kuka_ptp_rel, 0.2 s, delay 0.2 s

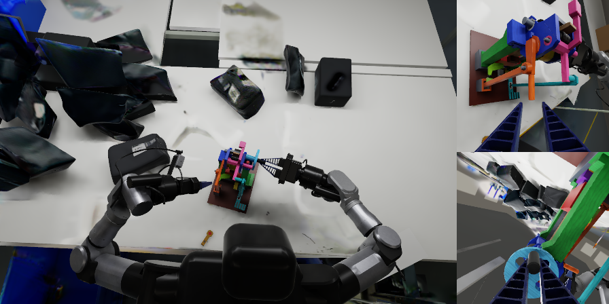R joints -42 -66 51 -86 6 -43 126, 453 -94 227, 38 91 -17, -82 25 -51, 16. L joints -17 60 10 -133 94 72 46, 340 118 291, 37 -72 -59, -21 -68 70, 30. Camera 55 48 1298, 38 0 -93, 4 -100 2

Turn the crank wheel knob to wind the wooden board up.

R: PTP_REL {A1 1.63, A2 -1.90, A3 -0.89, A4 -4.02, A5 -0.60, A6 1.87, A7 -0.25}
R: GRIP(10.1)
L: GRIP(30.4)
